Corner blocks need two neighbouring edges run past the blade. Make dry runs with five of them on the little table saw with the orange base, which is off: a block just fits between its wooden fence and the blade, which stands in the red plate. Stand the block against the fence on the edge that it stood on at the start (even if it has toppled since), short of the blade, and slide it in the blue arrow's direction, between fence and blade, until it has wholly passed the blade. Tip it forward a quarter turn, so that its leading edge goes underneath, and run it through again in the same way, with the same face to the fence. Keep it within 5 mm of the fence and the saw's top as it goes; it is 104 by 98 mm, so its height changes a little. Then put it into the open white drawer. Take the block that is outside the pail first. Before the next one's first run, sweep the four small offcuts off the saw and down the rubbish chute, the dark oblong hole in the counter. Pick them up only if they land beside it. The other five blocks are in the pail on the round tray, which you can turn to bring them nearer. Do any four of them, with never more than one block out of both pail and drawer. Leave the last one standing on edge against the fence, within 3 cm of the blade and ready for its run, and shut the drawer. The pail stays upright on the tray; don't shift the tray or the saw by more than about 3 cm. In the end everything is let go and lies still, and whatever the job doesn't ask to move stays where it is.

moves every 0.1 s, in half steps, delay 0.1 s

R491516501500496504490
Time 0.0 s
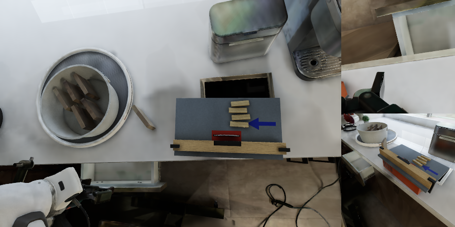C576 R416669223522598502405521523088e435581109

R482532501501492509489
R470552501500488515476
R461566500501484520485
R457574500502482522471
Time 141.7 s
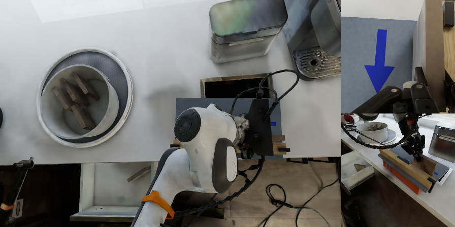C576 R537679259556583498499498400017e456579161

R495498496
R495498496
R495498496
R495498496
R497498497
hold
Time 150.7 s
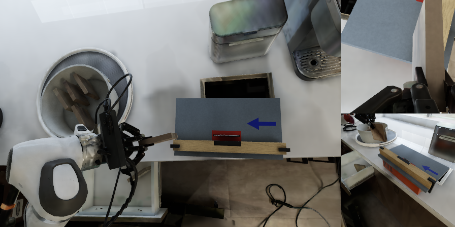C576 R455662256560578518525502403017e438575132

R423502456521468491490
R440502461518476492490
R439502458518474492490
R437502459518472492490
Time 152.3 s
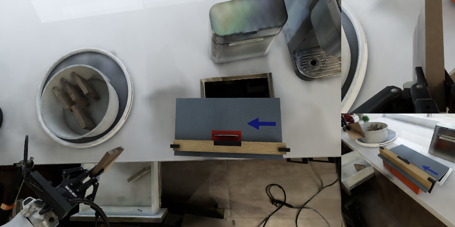C576 R410670234541570559579505439017e446582104

R444546447490458503490
R450544452490464503490
R449546449488462504490
R444548447487460506490
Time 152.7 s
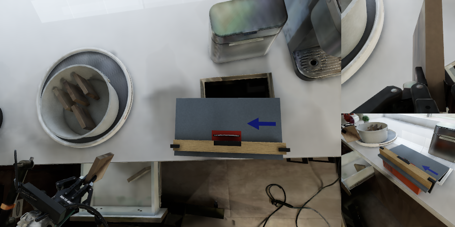C576 R402675229532572561588501453017e450583103

R450544452489464506490
R447548449487462506490e546502510
R444550447485460505490e543498517
R448548451487464506490
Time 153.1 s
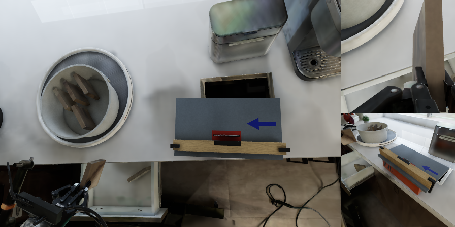C576 R393681222520577561596498472017e454583105

R446558452488466504490
R445568454488466504490
R444574456488466504490
R450586465490472503490
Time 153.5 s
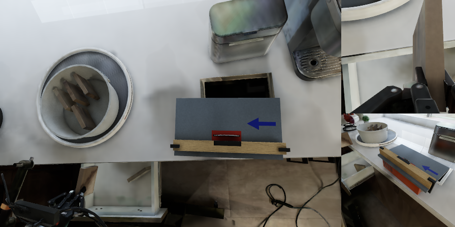C576 R385689216510580559599497487017e454581109

R456594471492478503490
R463592479494486504490e432474572
R468600483494494504490e418476586
R468602487495498507490
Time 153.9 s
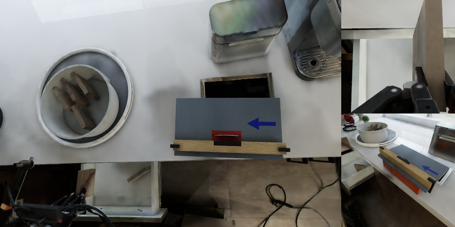C576 R381699214506581558600495497017e448578116

R470578490495500507490
R471580491494500509490
R473582491494502509490
R475596488494502509490
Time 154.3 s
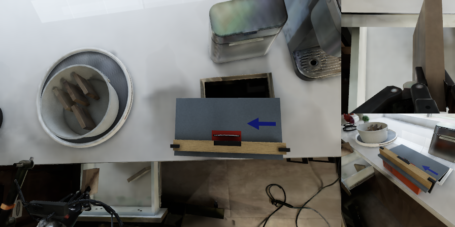C576 R379711214506581559600494498017e437576130

R476608486493502508490
R480592485493502508490
R480594485493502508490
R480590485495502507490
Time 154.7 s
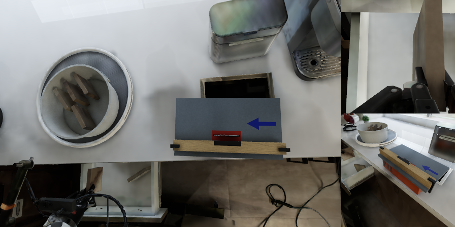C576 R377723214505581558600495498017e430577146

R483584484495502507490
R483578483493502506490
R486568481493502506490
R488558482496502505490
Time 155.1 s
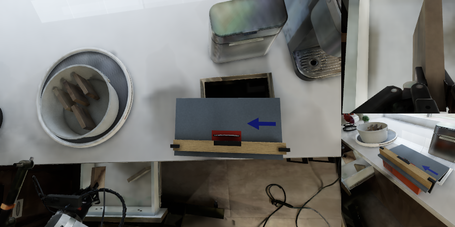C576 R376733215505582557600495498017e427580160

R490548481496502505490
R493540480498500506490
R493534480498500506490
R495530481498500506490
